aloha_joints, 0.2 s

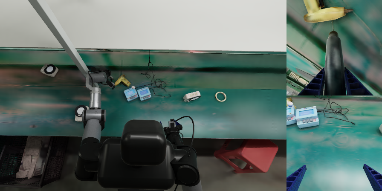R joints 47 -21 14 -144 -7 31 -87, 247 -212 151, 81 14 -57, 16 -99 -2, 103. L joints -58 20 13 -46 14 66 -128, 623 285 148, 46 -4 -89, -58 74 -34, 35. Camera 45 -18 1282, 34 -1 -94, 2 -100 1
[-1.011, 0.348, 0.222, -0.799, 0.238, 1.152, -2.229, 0.34, 0.825, -0.373, 0.252, -2.505, -0.116, 0.546, -1.512, 1.00]

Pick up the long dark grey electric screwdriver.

[-1.007, 0.348, 0.220, -0.809, 0.234, 1.153, -2.232, 0.00, 0.825, -0.373, 0.252, -2.505, -0.116, 0.546, -1.512, 1.00]
